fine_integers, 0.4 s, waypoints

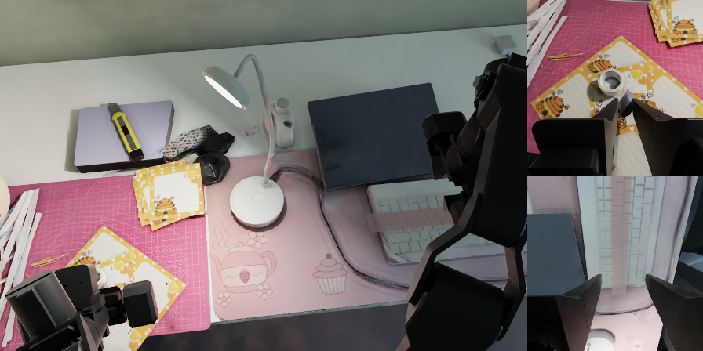R 339 -344 121, 0 -1 -100, -100 1 0, 52. L 258 216 35, 61 7 -79, 10 -99 0, 13. Camera 46 -23 773, 48 -5 -88, -11 -99 0
33909,-34394,12053,22112,-22280,101,5194,25782,21555,3470,-29317,-1475,-10129,1306

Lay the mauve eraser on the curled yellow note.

33896,-34419,12091,22135,-22241,72,5242,25771,21543,2161,-29347,-1582,-10039,0
